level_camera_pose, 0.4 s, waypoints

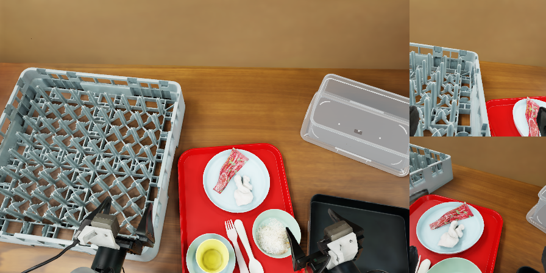R 203 675 137, -34 27 90, 92 -7 37, 95. L -178 689 180, 21 6 98, 97 -17 -20, 95. Camera 891, -2 89 45, 100 2 0
R551669284466527590592493537095 L455672295521506598597483480095

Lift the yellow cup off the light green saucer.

R531668276434557549553489584095
